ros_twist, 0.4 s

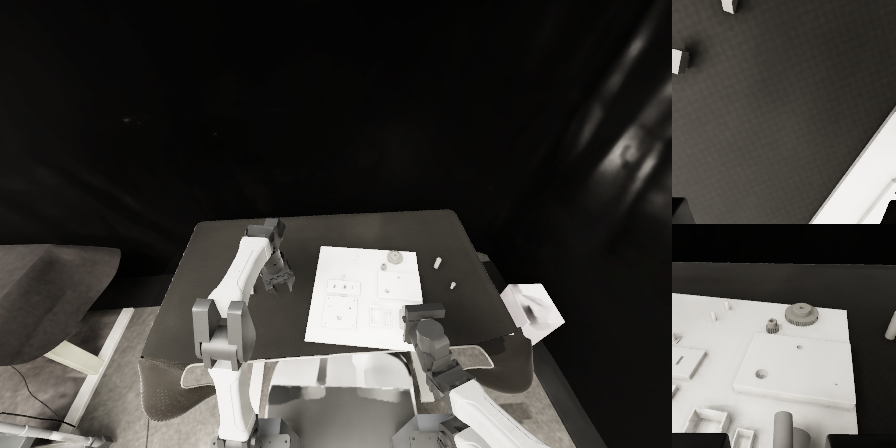R 294 -188 82, 93 4 -37, 5 -100 1, 12. L 380 191 115, 12 1 -99, 41 -91 4, 38. Camera -58 20 865, 70 0 -72, -2 -100 -2

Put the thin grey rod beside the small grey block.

right_twist: {linear: {x: 0.008, y: 0.139, z: 0.014}, angular: {x: 0.00, y: 0.01, z: 0.29}}
right_gripper: {position: 0.000}
left_twist: {linear: {x: -0.051, y: -0.093, z: 0.026}, angular: {x: -0.01, y: 0.02, z: 0.18}}
left_gripper: {position: 0.037}
